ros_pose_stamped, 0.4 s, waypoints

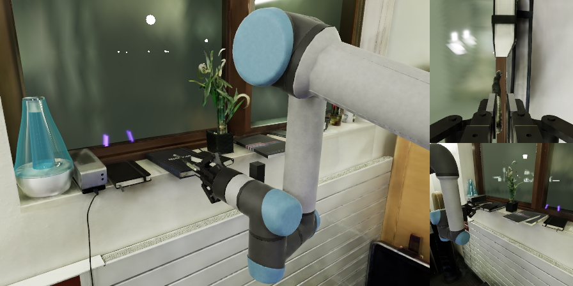R 608 222 29, 100 0 -1, -1 0 -100, 8. Camera -20 620 312, 79 -56 -27, -58 -82 0
pose: {position: {x: 0.6085, y: 0.2223, z: 0.0295}, orientation: {x: -0.501, y: 0.502, z: -0.497, w: 0.500}}
gripper: {position: 0.0084}

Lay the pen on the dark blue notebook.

pose: {position: {x: 0.6121, y: 0.2217, z: 0.0264}, orientation: {x: -0.501, y: 0.503, z: -0.496, w: 0.500}}
gripper: {position: 0.0002}
